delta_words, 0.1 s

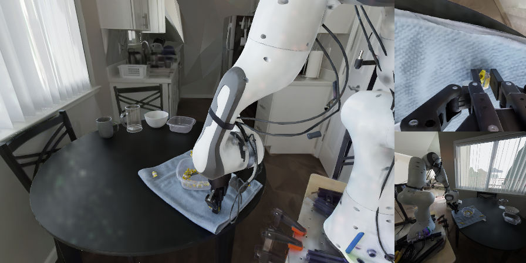R 75 522 533, 0 100 0, -52 0 -85, 16. Camera 548, 1 41 91, 100 -2 0

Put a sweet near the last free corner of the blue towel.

R tipaway 0 close 16
